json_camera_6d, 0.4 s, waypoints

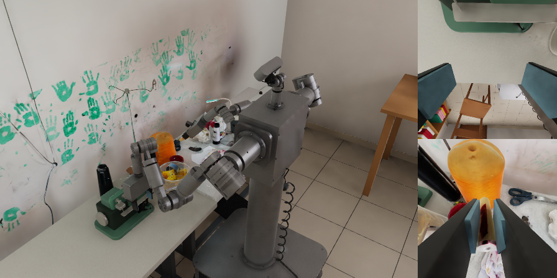R -125 -20 2006, -67 51 54, 29 -49 82, 15. L -292 276 1618, 1 84 54, 57 -45 69, 82. Camera 1314, 0 -83 -56
{"right": {"position": [-0.125, -0.020, 2.006], "rotation": [-0.686, -0.705, -0.182, 0.290, -0.494, 0.820], "gripper": 0.015}, "left": {"position": [-0.292, 0.276, 1.618], "rotation": [-0.824, -0.298, 0.481, 0.566, -0.451, 0.690], "gripper": 0.082}}

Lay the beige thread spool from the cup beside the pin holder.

{"right": {"position": [-0.135, 0.014, 2.141], "rotation": [-0.520, -0.812, -0.266, 0.425, -0.516, 0.744], "gripper": 0.009}, "left": {"position": [-0.292, 0.274, 1.620], "rotation": [-0.824, -0.300, 0.481, 0.566, -0.451, 0.689], "gripper": 0.082}}
